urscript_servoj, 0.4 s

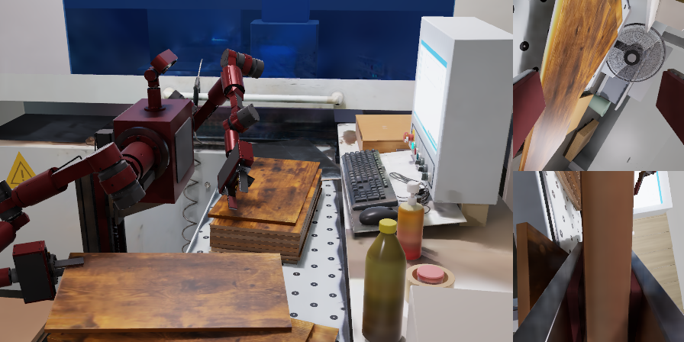R joints 28 -98 1 -100 -24 -111 13, -70 -540 97, 93 38 3, 4 -18 98, 14. L joints -50 119 31 -78 65 4 29, 317 -325 216, 20 -87 -45, 46 -32 83, 68. Camera 521 -1774 827, -10 93 -34, 99 10 0
servoj([0.4831, -1.7165, 0.0258, -1.7462, -0.4268, -1.9433, 0.2336]) # right
rq_move(216) # right
servoj([-0.8751, 2.0748, 0.5338, -1.3692, 1.1362, 0.0694, 0.5020]) # left
rq_move(65) # left

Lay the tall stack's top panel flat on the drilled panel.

servoj([0.5206, -1.8761, 0.0674, -1.8204, -0.4781, -1.8733, 0.1200]) # right
rq_move(255) # right
servoj([-1.0942, 1.9820, 0.6507, -1.6536, 0.6484, 0.2189, 0.2713]) # left
rq_move(66) # left
